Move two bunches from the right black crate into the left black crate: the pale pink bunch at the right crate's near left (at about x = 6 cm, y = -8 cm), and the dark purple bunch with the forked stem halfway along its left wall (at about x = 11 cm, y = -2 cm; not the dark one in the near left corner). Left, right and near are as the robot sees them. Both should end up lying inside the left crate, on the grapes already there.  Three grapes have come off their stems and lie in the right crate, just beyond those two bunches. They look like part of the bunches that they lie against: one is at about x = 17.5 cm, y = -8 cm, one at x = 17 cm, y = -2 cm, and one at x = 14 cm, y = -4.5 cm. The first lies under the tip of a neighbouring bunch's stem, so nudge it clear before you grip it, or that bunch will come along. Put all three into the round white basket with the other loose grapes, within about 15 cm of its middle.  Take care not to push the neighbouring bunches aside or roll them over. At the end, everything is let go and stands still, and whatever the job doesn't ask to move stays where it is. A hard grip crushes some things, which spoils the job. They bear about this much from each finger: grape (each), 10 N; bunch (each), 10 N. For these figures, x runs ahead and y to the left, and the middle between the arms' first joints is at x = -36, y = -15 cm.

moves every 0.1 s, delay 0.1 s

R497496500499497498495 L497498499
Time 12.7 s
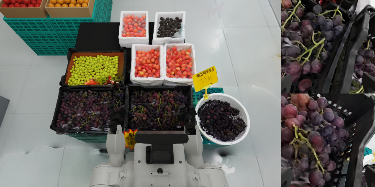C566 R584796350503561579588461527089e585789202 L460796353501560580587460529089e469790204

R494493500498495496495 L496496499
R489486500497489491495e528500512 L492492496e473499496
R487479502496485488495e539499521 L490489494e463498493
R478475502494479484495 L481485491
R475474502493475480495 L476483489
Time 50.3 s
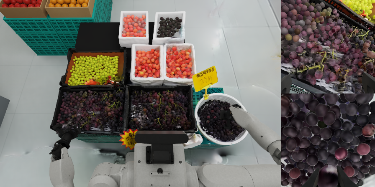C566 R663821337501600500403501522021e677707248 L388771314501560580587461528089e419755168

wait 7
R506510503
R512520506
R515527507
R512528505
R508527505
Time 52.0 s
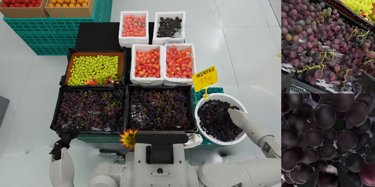C566 R670841341501600501403501522021e674717256 L388771314501560580587461528089e419755168

R499507501
R500504501
R500502500500501500514
R500501500500501500511
R500500500500500500505
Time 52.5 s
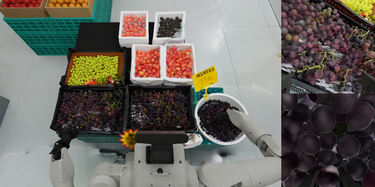C566 R670844341501600501403500522029e673719258 L388771314501560580587461528089e419755168

hold
hold
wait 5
R500495500
R500491500
R498482500
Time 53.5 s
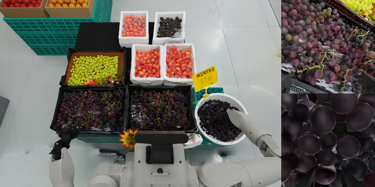C566 R670844341501600501402500522032e673719257 L388771314501560580587461528089e419755168

R497473500
R496458502501500500506
R494448503501500500506
R485443504
R480442504
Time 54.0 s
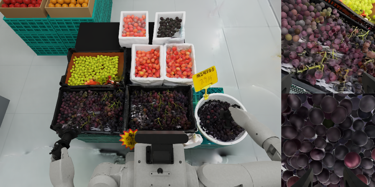C566 R666828340500600499402500522037e676711252 L388771314501560580587461528089e419755168

R467448505
R458452507502499501500
R447461510502497501500
R438468512502497501500
R433473514502497501500
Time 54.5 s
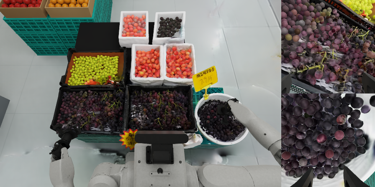C566 R649805343501600500402501522037e678705249 L388771314501560580587461528089e419755168

R429475515502496501500
R427478515502496501500
R426480514503496501500
R425485511503496501500
R425488509502496501500
